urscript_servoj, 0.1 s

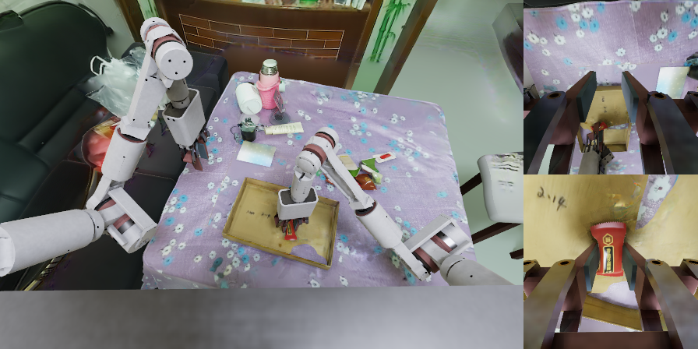R joints 133 -89 -132 -95 34 124 46, 381 -91 27, -1 0 -100, 13 -99 0, 26. L joints -125 -103 132 -109 -24 141 -134, 498 145 197, 1 -1 -100, 96 -30 1, 30. Torso joints 502. Base. Head 0 57. Camera 117 1 716, 54 -2 -84, -1 -100 1
servoj([2.3135, -1.5533, -2.2972, -1.6636, 0.5978, 2.1714, 0.8095]) # right
rq_move(171) # right
servoj([-2.1872, -1.7995, 2.3096, -1.9023, -0.4158, 2.4539, -2.3346]) # left
rq_move(158) # left
set_torso([0.502])
set_base([0.000, 0.000, 0.0000])
set_head([0.0001, 0.9993])

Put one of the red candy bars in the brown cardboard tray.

rq_move(179) # right
rq_move(156) # left
set_base([0.000, 0.000, -0.0002])
